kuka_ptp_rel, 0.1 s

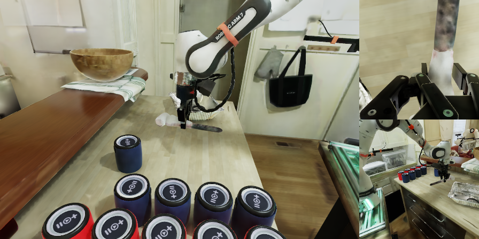R joints -6 36 5 -102 -3 136 -9, 652 -16 66, -3 1 -100, -16 99 2, 37. Camera 372 624 440, 38 -80 -45, -89 -45 4

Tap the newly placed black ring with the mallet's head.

PTP_REL {A1 0.17, A2 0.55, A3 -0.17, A4 -0.02, A5 -0.19, A6 0.65, A7 0.22}
GRIP(0.3)
